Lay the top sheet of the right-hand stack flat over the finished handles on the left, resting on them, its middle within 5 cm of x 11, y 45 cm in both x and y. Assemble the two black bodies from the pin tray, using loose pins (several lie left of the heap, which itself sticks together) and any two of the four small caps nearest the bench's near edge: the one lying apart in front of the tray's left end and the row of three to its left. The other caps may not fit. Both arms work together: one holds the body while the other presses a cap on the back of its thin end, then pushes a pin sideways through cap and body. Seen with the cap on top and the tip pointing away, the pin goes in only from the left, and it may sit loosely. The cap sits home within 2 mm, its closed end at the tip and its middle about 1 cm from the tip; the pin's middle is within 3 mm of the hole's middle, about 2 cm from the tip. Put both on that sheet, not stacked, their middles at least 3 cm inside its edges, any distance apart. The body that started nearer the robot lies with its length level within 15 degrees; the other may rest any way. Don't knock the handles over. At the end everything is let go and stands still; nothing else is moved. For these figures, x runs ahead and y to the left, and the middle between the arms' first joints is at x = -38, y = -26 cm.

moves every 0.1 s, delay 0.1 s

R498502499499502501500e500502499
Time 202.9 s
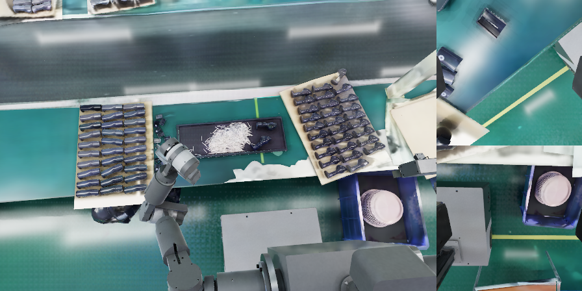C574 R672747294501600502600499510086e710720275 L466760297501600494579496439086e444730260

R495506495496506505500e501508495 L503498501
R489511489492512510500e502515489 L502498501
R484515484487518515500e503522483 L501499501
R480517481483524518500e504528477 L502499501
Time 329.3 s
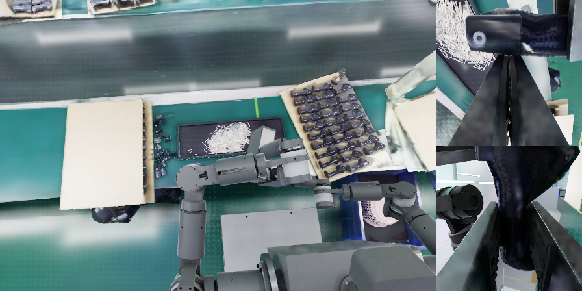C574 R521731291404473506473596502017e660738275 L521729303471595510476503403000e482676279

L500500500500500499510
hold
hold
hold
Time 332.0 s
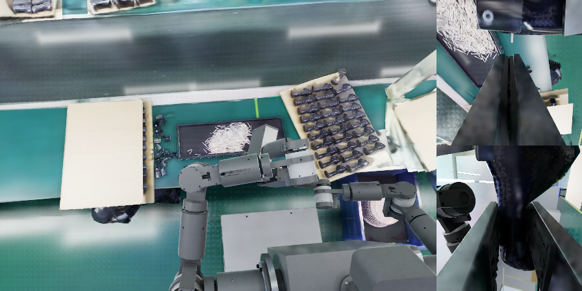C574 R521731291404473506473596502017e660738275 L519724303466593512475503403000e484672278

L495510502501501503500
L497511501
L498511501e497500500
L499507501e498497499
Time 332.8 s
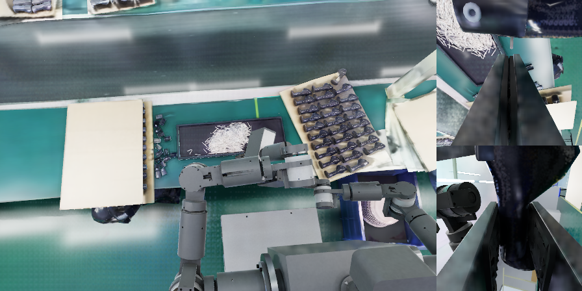C574 R521731291404473506473596502017e660738275 L517730304462591513474503404000e484674279

L505501499
L504499499
L504498499
L503498499
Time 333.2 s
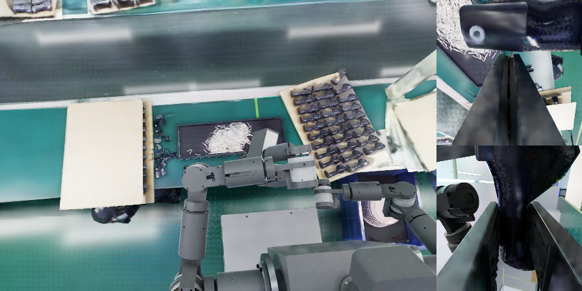C574 R521731291404473506473596502017e660738275 L519729304462591513473503404000e485673278

L502499499e502492498
L502498499e502491498
L503498499
L503498499
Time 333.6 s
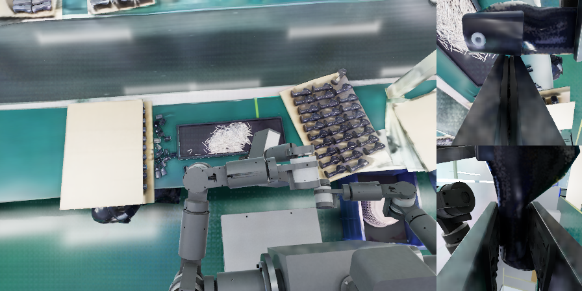C574 R521731291404472506473596502017e660738275 L520729303461591513474503404000e486671278

L503498499
L502499500
hold
L499499500
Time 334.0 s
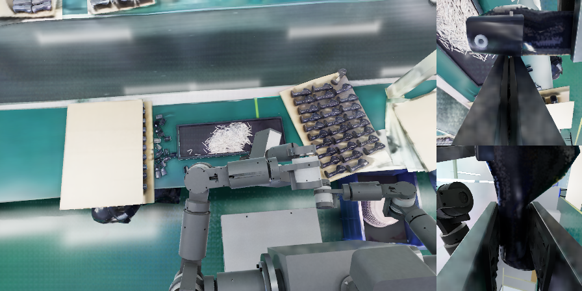C574 R521731291404472506473596503017e660738275 L521728303461591513474503404000e487670278

L497497501
L498492500
L500488499e501486496
L501486499e503484495
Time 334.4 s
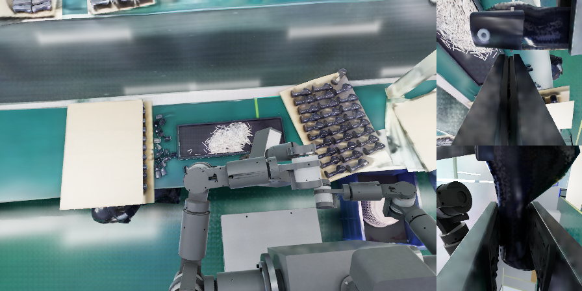C574 R521731291404472506473596503017e660738275 L521726303462592513474503404000e487669277

L501485500
L501490500
L500497500
hold
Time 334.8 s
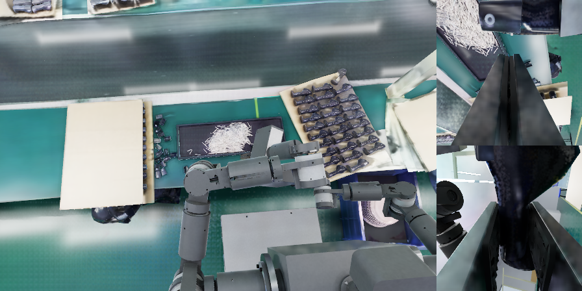C574 R521731291404472506473596503017e660738275 L521721303462592513474503404000e487665276

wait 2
L500500500500500500540
L500500500500500500540
L500500500500500500539
L500500500500500500518
